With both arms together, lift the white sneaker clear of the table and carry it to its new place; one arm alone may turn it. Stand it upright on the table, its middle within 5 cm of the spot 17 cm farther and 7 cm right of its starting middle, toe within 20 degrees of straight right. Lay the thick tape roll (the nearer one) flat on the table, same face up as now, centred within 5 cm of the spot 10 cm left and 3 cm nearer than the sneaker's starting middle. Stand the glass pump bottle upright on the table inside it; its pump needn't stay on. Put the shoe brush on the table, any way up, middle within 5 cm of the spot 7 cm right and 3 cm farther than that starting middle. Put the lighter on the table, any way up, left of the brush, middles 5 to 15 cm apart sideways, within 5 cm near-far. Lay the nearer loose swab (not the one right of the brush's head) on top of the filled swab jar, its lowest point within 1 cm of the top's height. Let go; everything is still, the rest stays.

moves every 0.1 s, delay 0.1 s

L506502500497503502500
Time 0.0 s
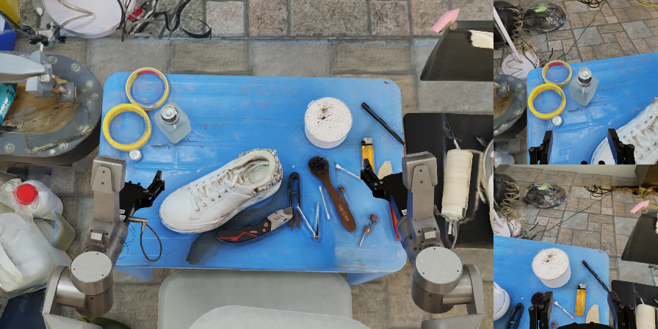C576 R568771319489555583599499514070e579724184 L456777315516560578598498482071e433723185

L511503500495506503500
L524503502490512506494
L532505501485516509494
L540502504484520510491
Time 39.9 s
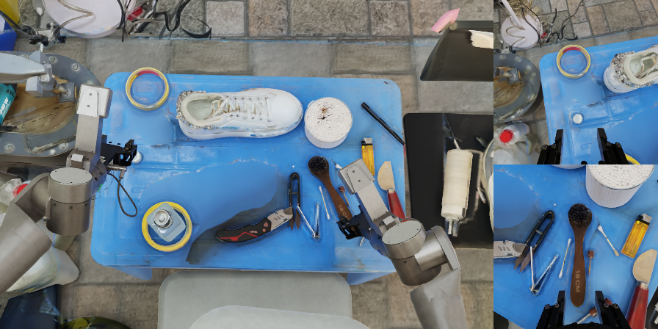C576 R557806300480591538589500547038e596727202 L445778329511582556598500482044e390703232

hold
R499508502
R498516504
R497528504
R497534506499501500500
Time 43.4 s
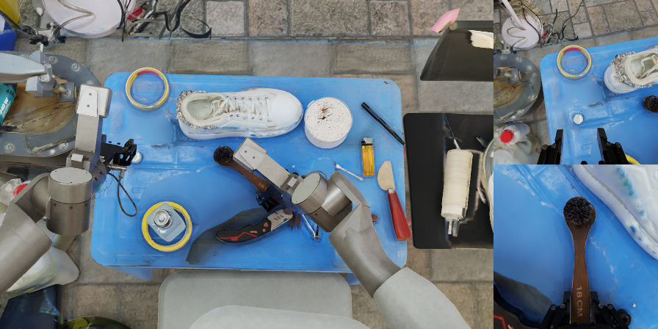C576 R514818315467590527563500578025e581734234 L445777329510582556598500482044e390703232

R500506501500500499514
R499502501500500499513
R499500501500500500512
hold
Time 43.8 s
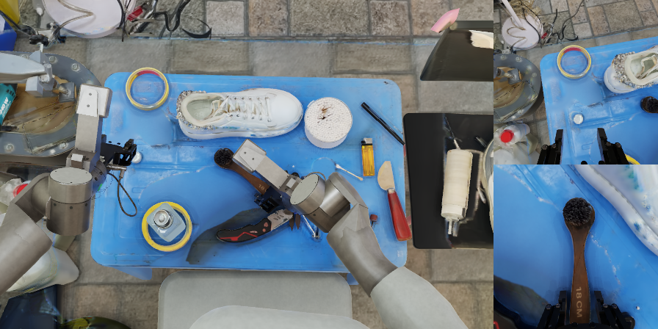C576 R514820315467591527563500577036e580735235 L445777329510582556598500482044e390703232

hold
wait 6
R502491499
R503482498
R508472499501502500500
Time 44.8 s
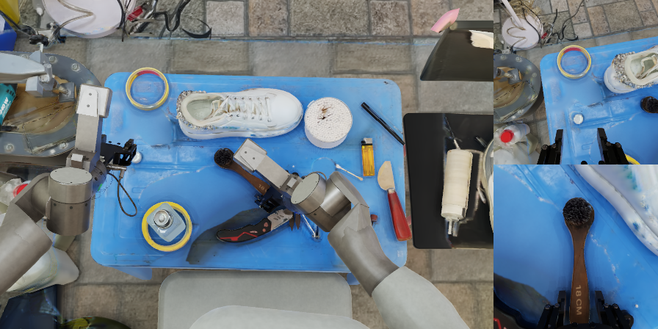C576 R515818315467591527563500577037e581734234 L445777329510582556598500482044e390703232

R514467500501505500500
R531477506503513502500
R546489512505521503500
R562500512504527502500
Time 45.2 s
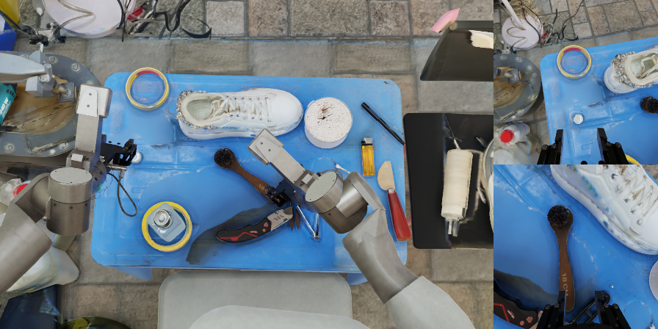C576 R523808317470589534573499569037e584734228 L445777329510582556598500482044e390703232

R565500513504530503500
R567500514505531503500
R567500514505531503500
R560500511504528503500
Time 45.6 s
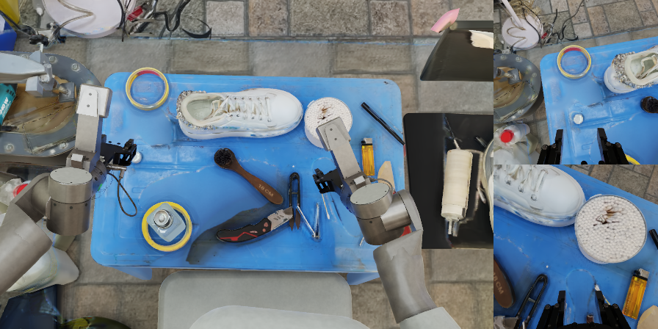C576 R549807324484585550594498534037e581735215 L445777329510582556598500482044e390703232

R553500510504525502500
R537501507503517501500
R524502503501511501500
R511501501500505501500
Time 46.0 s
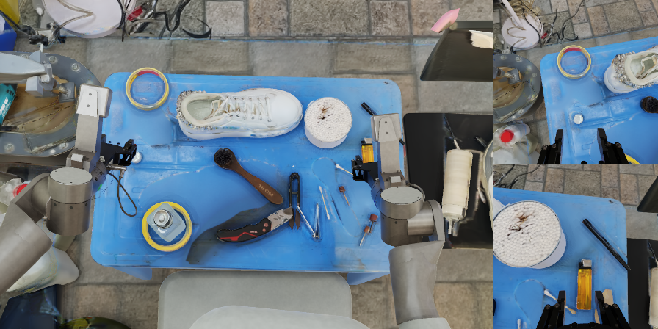C576 R568807328498582557600499505037e574735212 L445777329510582556598500482044e390703232

R504501500e504500500
Re505500500
R502500500
hold
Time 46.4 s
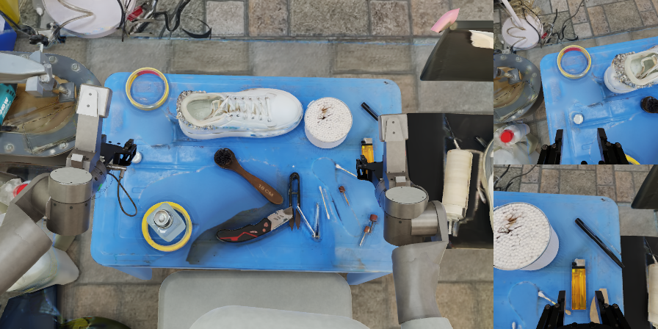C576 R569807328499582557600500502037e574735212 L445777329510582556598500482044e390703232

hold
R501507503
R501515506
R500525509
R498530511
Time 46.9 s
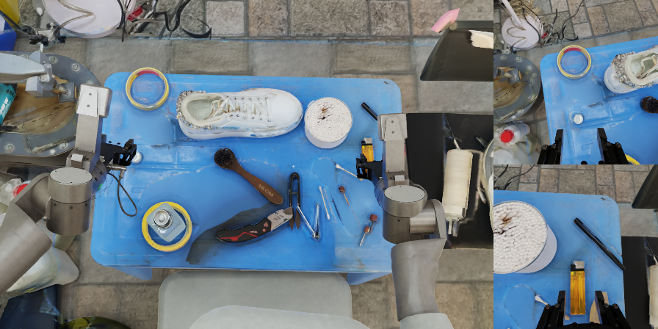C576 R570811330499582558600500502037e574736214 L445777329510582556598500482044e390703232

R498526509
R498519507e507500515
R499509504500499500463e508500508
R501503502500499499463
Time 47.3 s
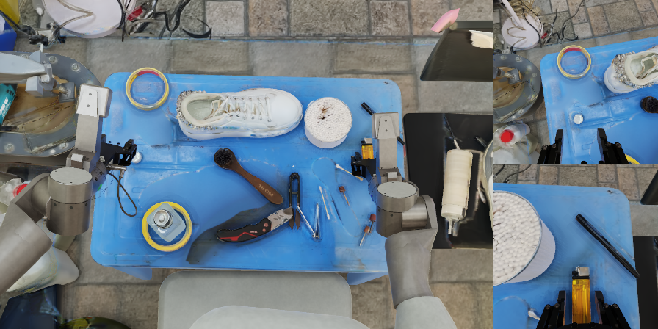C576 R569820333499582558600500502031e574736220 L445777329510582556598500482044e390703232

R500501500500500500476
R500500500500500500478
R500500499500500500478
R500500499500500500478
R500496499
R500491499
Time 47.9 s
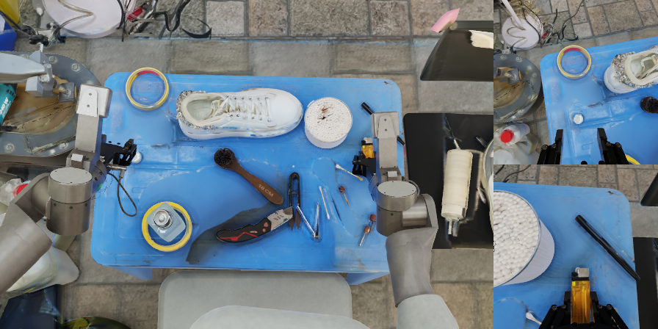C576 R569820334499582558600500502023e575736221 L445777329510582556598500482044e390703232

R500481501
R501474501
R502476501
R502483501
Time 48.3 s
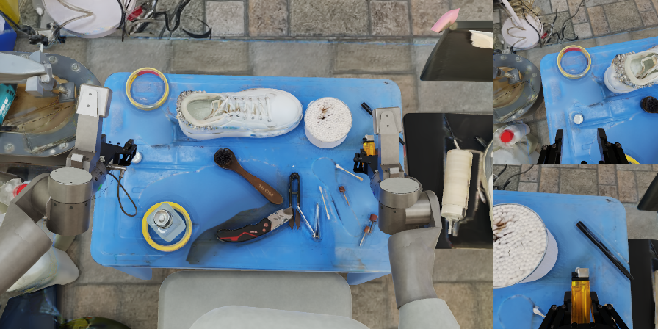C576 R569813334499582557600500502023e576736219 L445777329510582556598500482044e390703232

R501492500e507499499
R501497500e506499500
hold
hold
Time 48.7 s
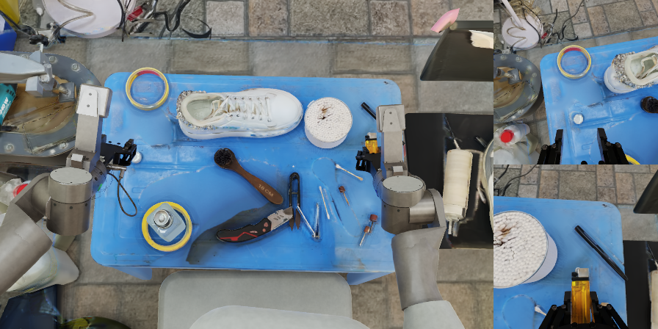C576 R569810334499582557600500502023e577736218 L445777329510582556598500482044e390703232

hold
R493499496500498500490
R487499492500495500490
R471500481500490500490
R461501474500487500490
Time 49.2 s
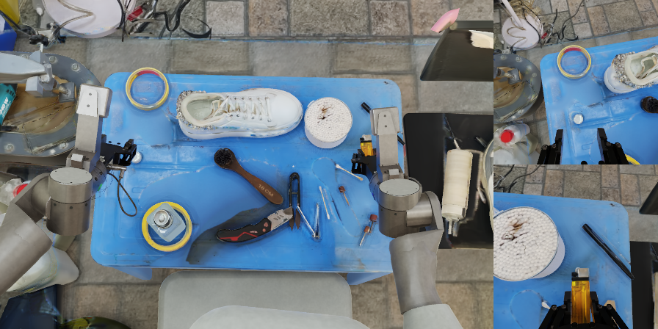C576 R565810331496582558600500507023e578735216 L445777329510582556598500482044e390703232

R447502469499483501490
R441502469499481500490
R436501473500480500490
R434501477500479500490
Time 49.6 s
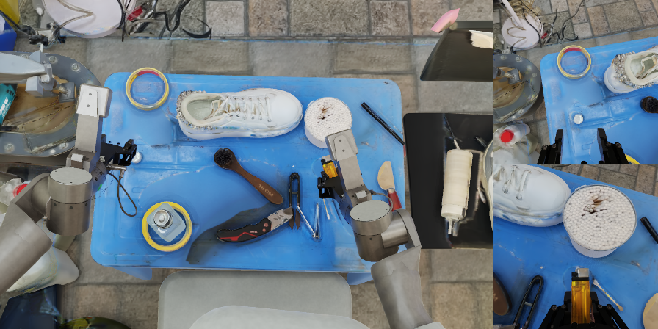C576 R544810320483582555595500530023e580734211 L445777329510582556598500482044e390703232

R433500484500479500490
R433500490500479500490
R432500497500479500490
R432500502500480500490
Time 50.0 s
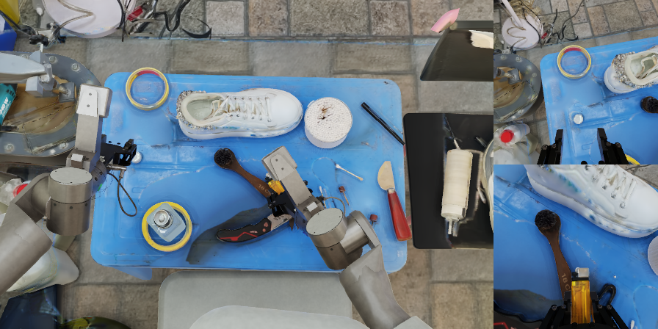C576 R517811314467582547582500557023e579735217 L445777329510582556598500482044e390703232

R434499510501481500490
R435498515501481500490
R448502517501485500490
R460505516501489500490
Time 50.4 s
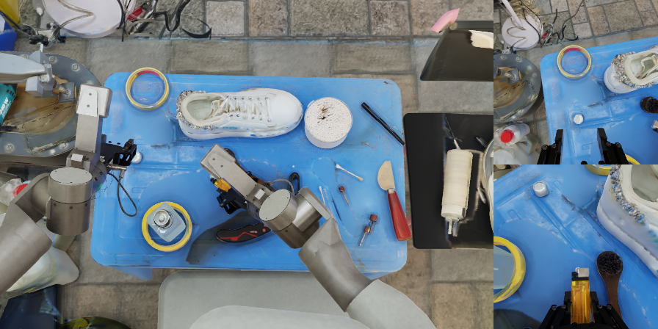C576 R491811316456582536564500577023e572736232 L445777329510582556598500482044e390703232

R481516509500494499490
R493522505
R501521501
R500515500e500497510
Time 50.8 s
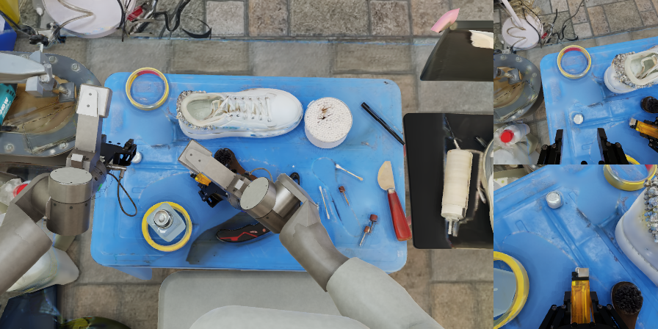C576 R484818319453582533558500582023e565734241 L445777329510582556598500482044e390703232

R499507501500500500514e502498508
R502503502501499499513
R502500502500500500512
hold
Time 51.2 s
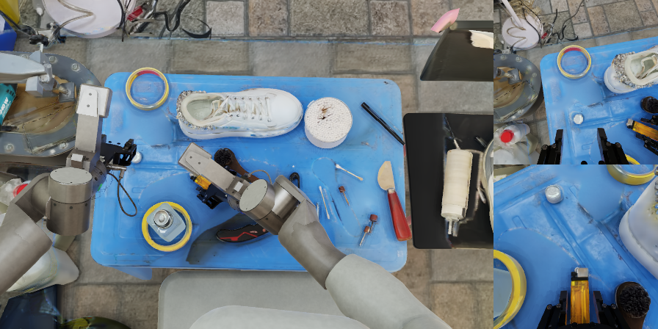C576 R483820319453582533558500582034e565734243 L445777329510582556598500482044e390703232

hold
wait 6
R501492499
R503484498
R506473496500501500500
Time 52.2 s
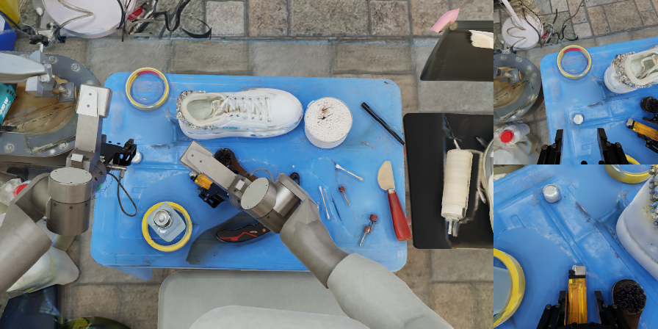C576 R484818319454582533558500582035e567734243 L445777329510582556598500482044e390703232

R511468494499502500500
R525477494497508498500
R539489495494513496500
R553499494490518494491e512502483
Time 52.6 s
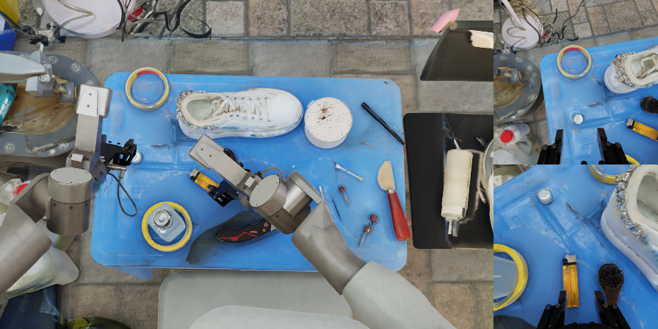C576 R493809318459585533564501577035e572735238 L445777329510582556598500482044e390703232

R560500495489521492491e508502483
R564501495488522492489
R563501494488522493494
R563502495488522492492
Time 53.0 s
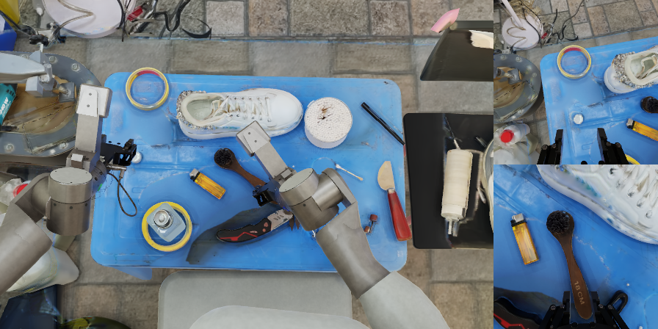C576 R518810315478594527584504554024e576735232 L445777329510582556598500482044e390703232

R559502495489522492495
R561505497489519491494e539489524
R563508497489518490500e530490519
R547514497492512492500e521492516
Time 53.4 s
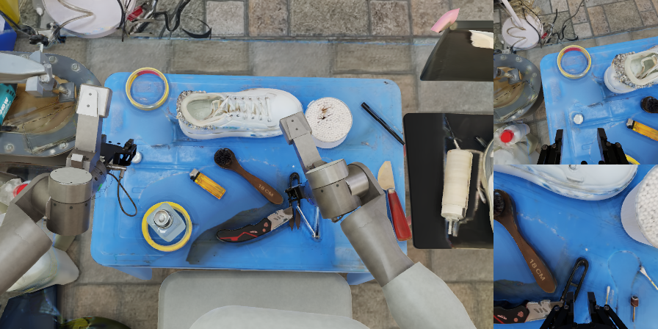C576 R536811313490598518595504531016e583734235 L445777329510582556598500482044e390703232

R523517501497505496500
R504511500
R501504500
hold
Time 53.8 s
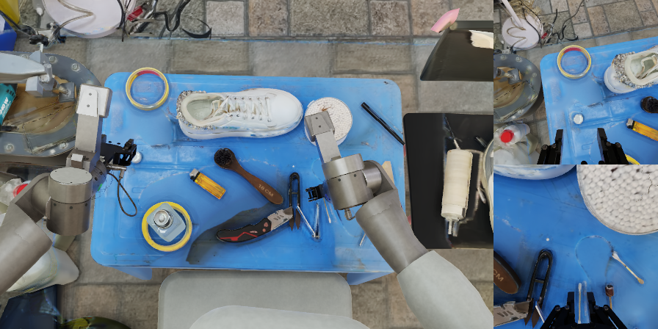C576 R545816313496599513597500523015e588732239 L445777329510582556598500482044e390703232

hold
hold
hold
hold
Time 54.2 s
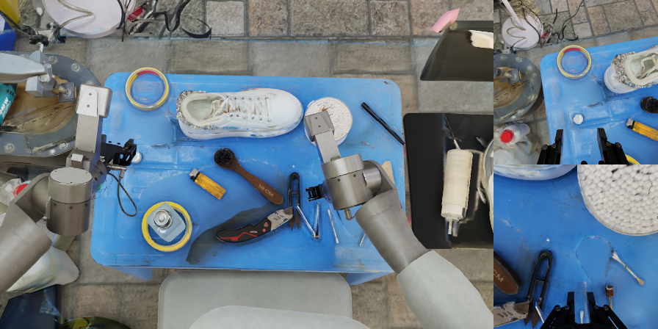C576 R545816313497599513597500523015e588732238 L445777329510582556598500482044e390703232

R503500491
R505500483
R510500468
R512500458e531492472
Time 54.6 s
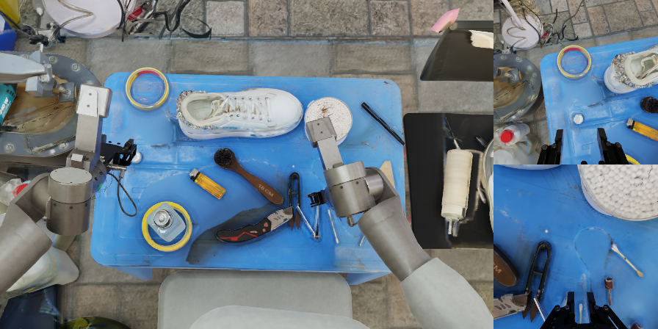C576 R546816309497599514597500524015e590732235 L445777329510582556598500482044e390703232

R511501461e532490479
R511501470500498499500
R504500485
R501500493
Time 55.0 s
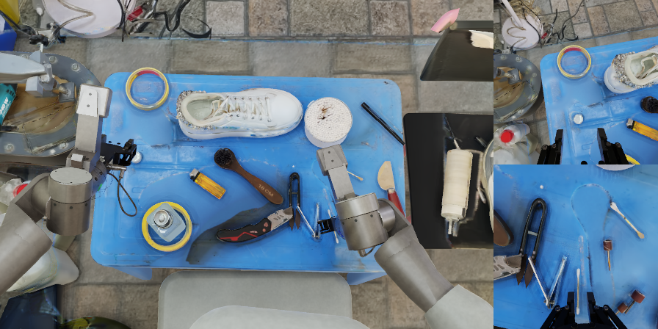C576 R550816296497599514597500524015e599729227 L445777329510582556598500482044e390703232

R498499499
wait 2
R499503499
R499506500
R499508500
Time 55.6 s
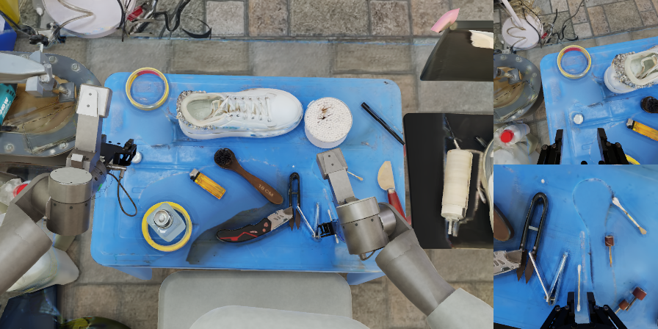C576 R550817295496599514597500524015e600729227 L445777329510582556598500482044e390703232

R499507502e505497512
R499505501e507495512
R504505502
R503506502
